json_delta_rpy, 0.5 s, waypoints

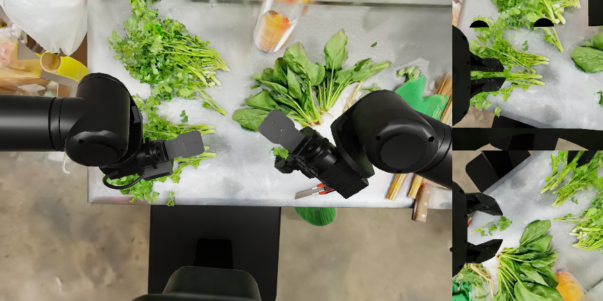R 275 -182 109, 4 2 -100, 82 -58 2, 65. L 235 136 62, -1 3 -100, -96 -29 0, 12. Camera 288 -6 749, -4 -2 -100, 6 -100 2

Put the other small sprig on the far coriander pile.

{"right": {"position": {"x": -22.0, "y": -42.0, "z": -16.5}, "rotation": {"roll": -1.1, "pitch": 1.5, "yaw": 1.5}}, "left": {"position": {"x": 1.6, "y": -0.8, "z": 34.7}, "rotation": {"roll": 2.8, "pitch": 0.6, "yaw": -0.3}, "grip": 0.08}}
